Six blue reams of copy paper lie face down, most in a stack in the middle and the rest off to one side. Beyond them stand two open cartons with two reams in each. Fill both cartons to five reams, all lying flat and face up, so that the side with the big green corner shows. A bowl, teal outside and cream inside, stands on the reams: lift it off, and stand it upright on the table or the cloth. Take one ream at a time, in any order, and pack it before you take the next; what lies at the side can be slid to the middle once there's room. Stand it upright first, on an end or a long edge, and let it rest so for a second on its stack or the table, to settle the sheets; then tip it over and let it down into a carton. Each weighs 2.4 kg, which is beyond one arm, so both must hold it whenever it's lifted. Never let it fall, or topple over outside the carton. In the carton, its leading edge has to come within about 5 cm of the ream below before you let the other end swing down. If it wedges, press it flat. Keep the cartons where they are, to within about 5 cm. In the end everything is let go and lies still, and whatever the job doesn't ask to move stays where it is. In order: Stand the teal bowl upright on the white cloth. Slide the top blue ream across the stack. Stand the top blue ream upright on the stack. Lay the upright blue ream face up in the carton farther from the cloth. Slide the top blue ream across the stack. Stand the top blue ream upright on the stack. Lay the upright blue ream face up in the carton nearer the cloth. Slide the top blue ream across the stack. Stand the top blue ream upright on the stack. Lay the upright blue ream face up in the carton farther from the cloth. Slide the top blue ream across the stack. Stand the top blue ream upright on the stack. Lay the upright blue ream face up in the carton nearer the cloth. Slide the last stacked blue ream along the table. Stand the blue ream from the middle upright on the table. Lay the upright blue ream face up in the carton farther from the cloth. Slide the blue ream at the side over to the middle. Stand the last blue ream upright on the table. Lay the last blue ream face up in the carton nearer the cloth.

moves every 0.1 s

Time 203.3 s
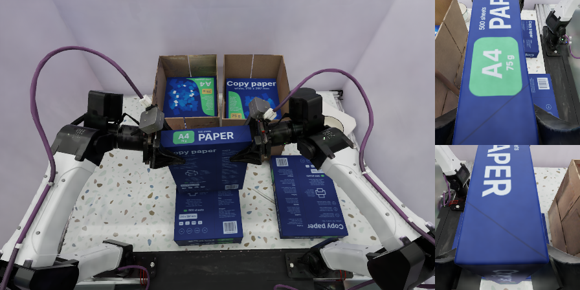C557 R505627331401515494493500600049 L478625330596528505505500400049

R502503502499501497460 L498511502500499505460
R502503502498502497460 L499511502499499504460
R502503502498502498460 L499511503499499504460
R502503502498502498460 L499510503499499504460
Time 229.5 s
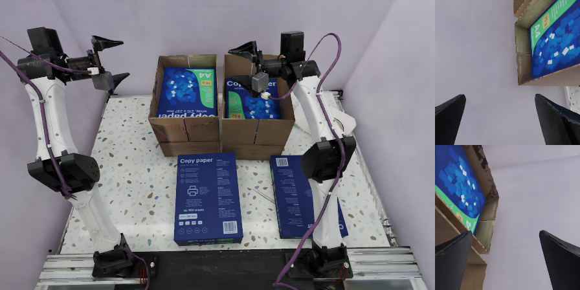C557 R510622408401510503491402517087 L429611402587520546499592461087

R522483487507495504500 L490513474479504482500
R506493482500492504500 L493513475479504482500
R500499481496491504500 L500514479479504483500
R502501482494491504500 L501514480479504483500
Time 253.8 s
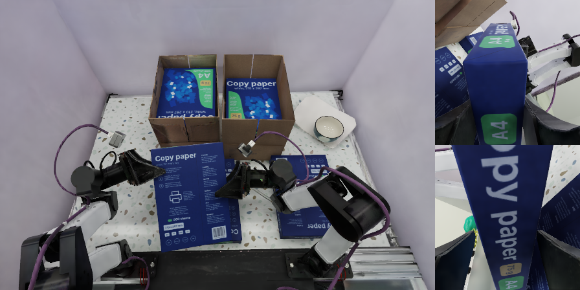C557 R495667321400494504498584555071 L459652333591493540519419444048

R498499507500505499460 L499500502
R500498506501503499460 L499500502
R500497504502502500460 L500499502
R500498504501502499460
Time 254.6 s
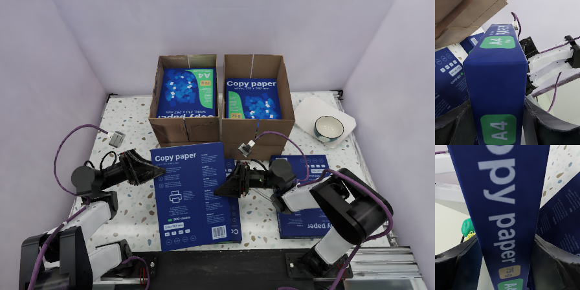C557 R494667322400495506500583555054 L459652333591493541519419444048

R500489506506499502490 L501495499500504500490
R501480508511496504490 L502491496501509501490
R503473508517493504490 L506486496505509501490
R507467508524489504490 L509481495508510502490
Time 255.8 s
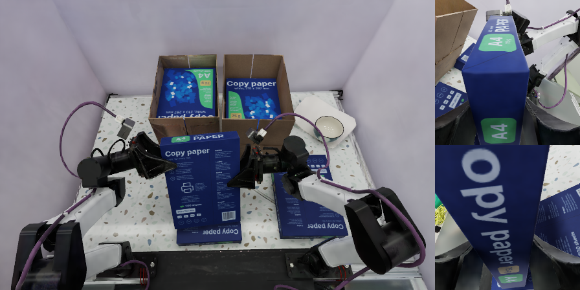C557 R505658326400501494496555584051 L470639333597486521512451414048

R516454511539496506490 L514488486514515511490
R514450512540497506490 L512485484515515511490
R510445512541497506490 L509482482516513510490
R508440511541497507490 L506480481517512509490
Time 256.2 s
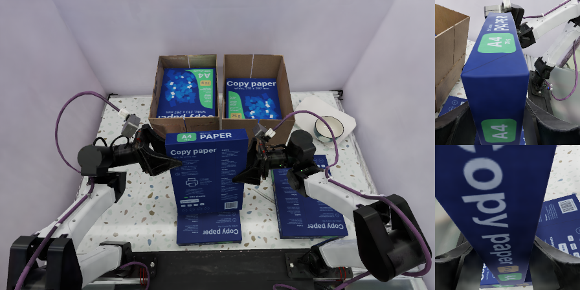C557 R508655329400501494494535594050 L474633333598489514510472405048

R506438510541497507490 L503481480516512509490
R505438509540497507490 L501482479516512509490
R504440508539498507490 L500486478515513510490
R504442506538498507490 L500488476514514510490
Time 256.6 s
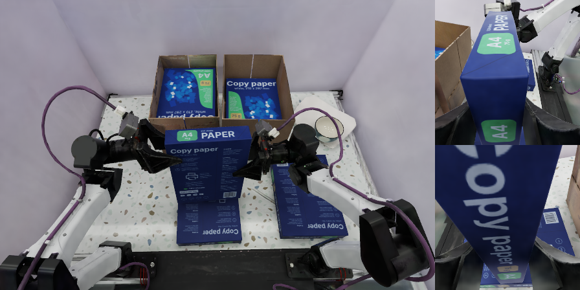C557 R508651331400501494494517598049 L475628332599492511510489401048

R504444506538498507490 L500491475514514510490
R504445506538498508490 L499493474514515509490
R504451504532498507490 L498496477510513507490
R504456502526497506490 L498497480507511505490
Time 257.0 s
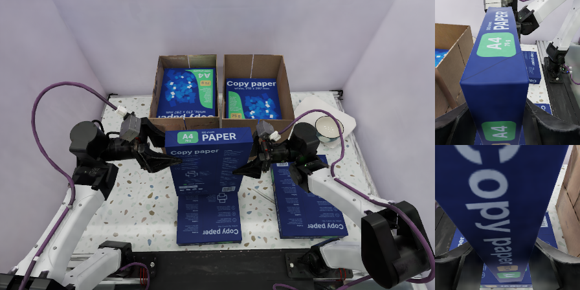C557 R508650333400501494494506600049 L475627331599498510510498400048

R504461500521497505490 L498498482504510504490
R504464499518496505490 L499496484503510502490
R504461500518496506490 L499493484503510501490
R503462500517496506490 L499490485504509500490
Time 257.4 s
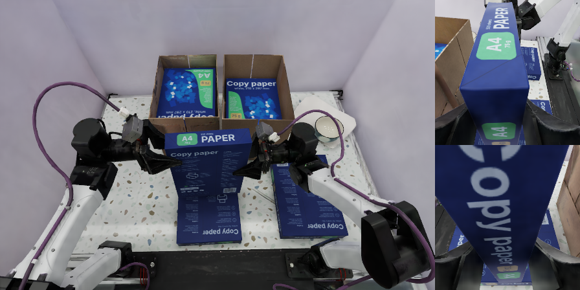C557 R508652333400502494494508600049 L475629331599500510510497401048

R503465500516496506490 L499490486504508500490
R503466500516496505490 L499490486504508500490
R503468500514496505490 L499490488504508500490
R503471500513496505490 L499490489504507500490
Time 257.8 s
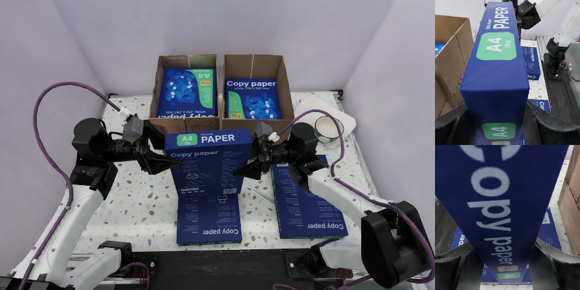C557 R508652332400502494494509599049 L475629331599501511511495401048

R503471500513496505490 L499489489505507500490
R503472500513496505490 L499489490505506500490
R503472501513496505490 L499488490506506500490
R503471501514497505490 L499487490506506500490
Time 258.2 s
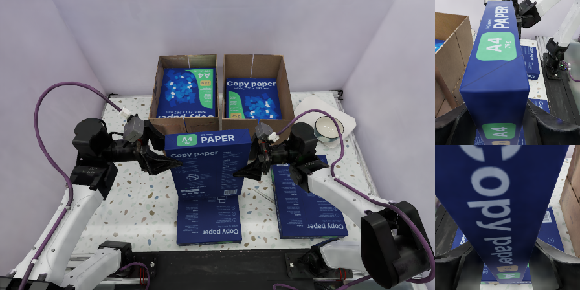C557 R508653332400503494494510599049 L475630331599501511511494401048

R503471501514497505490 L500486490507507499490
R503470501514497505490 L500485490507507499490
R503469501514496506490 L500485490507507499490
R503469501515496506490 L500485490507507499490
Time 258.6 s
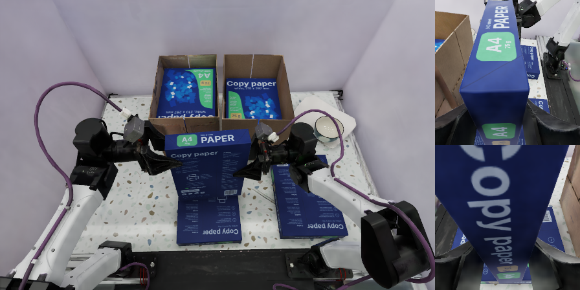C557 R508652332400503494494510599049 L475630331599502511511494401048

R502470501514497505490 L500486490507507499490
R502473500513497505490 L500488490506507499490
R502477499512496504490 L500492490505506499490
R502481498510496503490 L500495490503506500490
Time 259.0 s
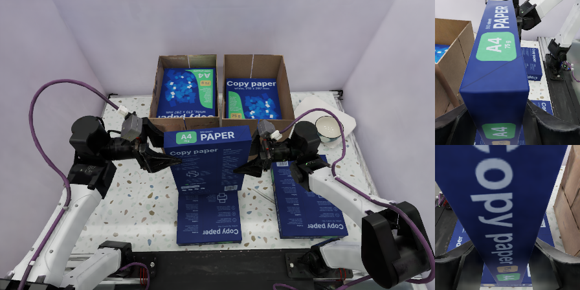C557 R509649334400501494494505600049 L475627331599501511511498401048

R501485497508496502490 L500499490502506500490
R501487496507496502490 L500500489501506500490
R500489495507497502490 L500503489500506500490
R500490495506497502490 L500503489500506500490
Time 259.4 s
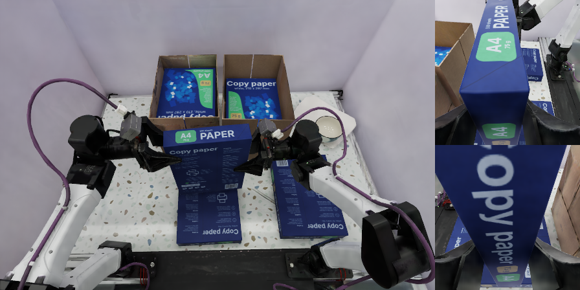C557 R509648334400500494494503600049 L475626332599500511511499401048

R500491495506497502490 L500503489500506500490
R500491495506497502490 L500503489500506500490
R500491495506497502490 L499504490500506500490
R499493495505497501490 L499505491500506500490
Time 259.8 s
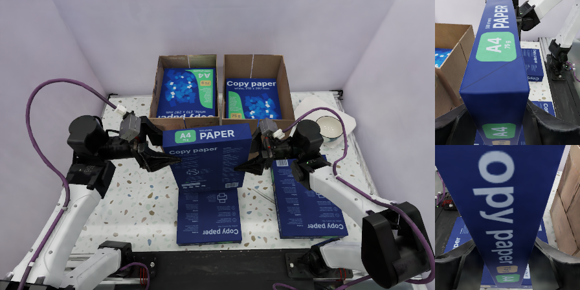C557 R509647334400499493493501600049 L474625331599500510510501401048

R499495495504497501490 L500506491499505501490
R499497496502498500490 L500507493497504501490
R499499498 L501508494497504501490
R499499498 L501509494496504501490
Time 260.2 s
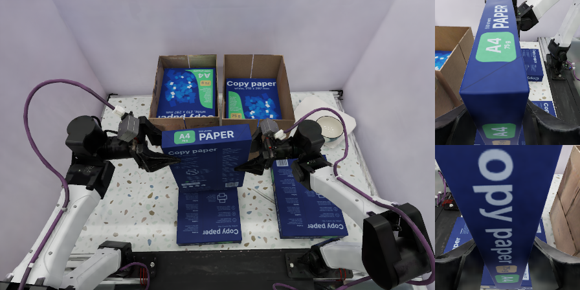C557 R509646333400499492492499600048 L474624331600500509509503400048

R499499498 L501509494496504501490
R499499498 L501508494496503501490
R499499498 L501509494496503501490
R499499498 L501508495496503501490
R499499498 L501507495496503501490
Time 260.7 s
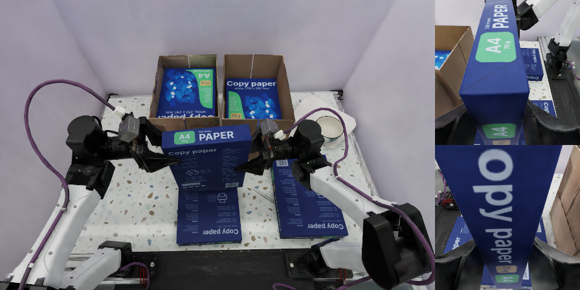C557 R509646333400499492492499600048 L474625331600500509509503400048

R499498498 L501506495496503500490
R499498498 L501506495496503500490
R499497499 L501505495497503500490
R499497499 L501505495497503500490
R499497499 L501505496497503500490
R499497500 L501505496497503500490
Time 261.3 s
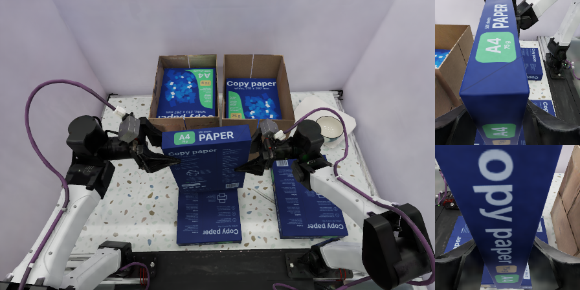C557 R509646333400499492492500600048 L474625330600500509509502400048

R499497500 L501505496497503500490
R499497500 L501504496498503500490
R499497500 L501503496498503500490
R499497501 L501503496
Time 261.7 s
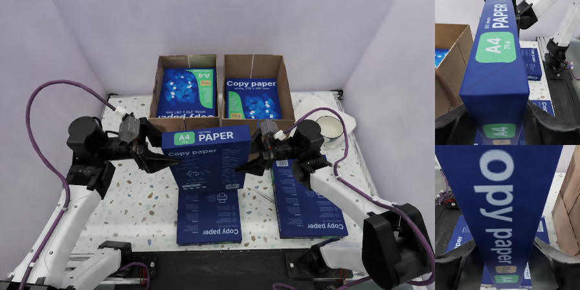C557 R509646333400499491491500600048 L474626330600500509509501400048

R499497501 L501503496
R499497501 L501503496
R499497501 L501502497
R499512500500500500490 L500513499499501501490
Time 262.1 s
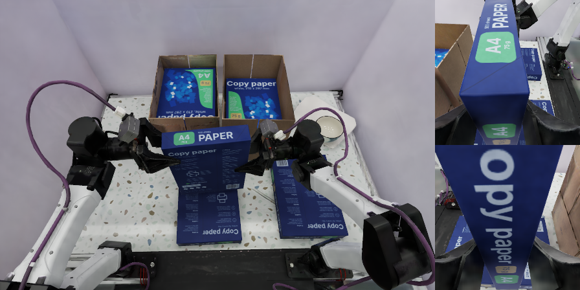C557 R509646333400499491491500600048 L474626330600500509509501400048

R499527500497500499490 L500525501498500501490
R500527500 L500524501
R500532501497501499490 L501526501
R500533500 L502522501
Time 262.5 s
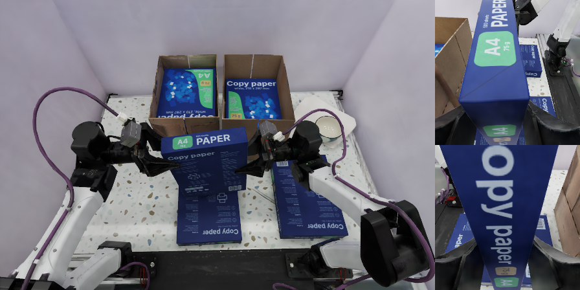C557 R509649333400500490490502600048 L473631330600500509509500400048

R500538498495501499490 L502526501495499501490
R500544496491501498490 L502532501491499501490
R501546493486500496490 L502535501486498502490
R501547490483500495490 L502535501482498502490
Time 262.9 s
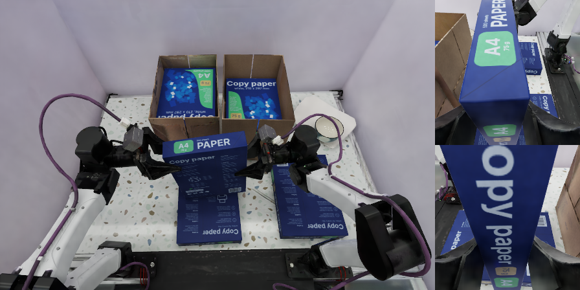C557 R509653333401499490490501599048 L473635330600500508508501400049

R501551489479500494490 L502540502479497503490
R501555487476500493490 L502545501476497504490
R501555487476500493539 L502544501476497504539
R501554487476500493539 L502543502476497504539
